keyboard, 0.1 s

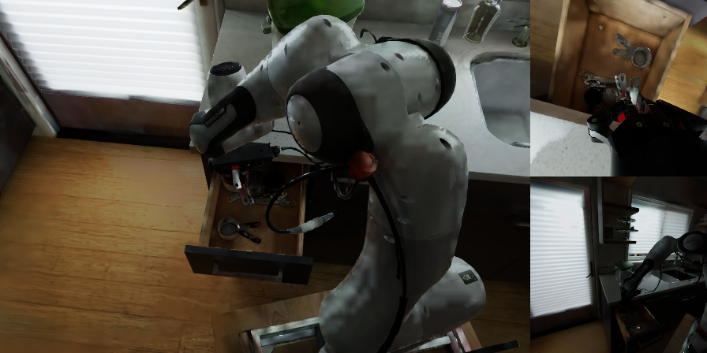R -75 916 596, 2 99 -15, -98 -1 -19, 17. Camera 881, 0 84 55, 100 -1 0

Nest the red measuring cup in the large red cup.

> x17
